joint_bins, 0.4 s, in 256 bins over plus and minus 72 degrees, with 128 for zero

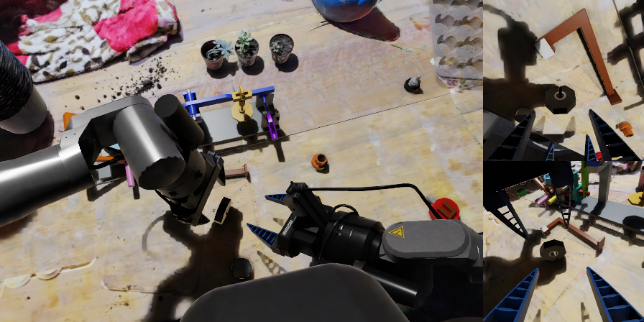R joints -26 -84 68 -144 19 25 -6, 277 -76 73, 51 67 -54, 70 -69 -20, 65. L joints -89 48 -79 -101 102 68 -35, 319 10 77, -14 -22 -96, 83 -56 1, 72. Camera 144 -7 841, 30 -6 -95, -21 -98 0

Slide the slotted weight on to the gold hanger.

128 128 128 128 128 128 128 167 131 124 125 129 124 124 126 182
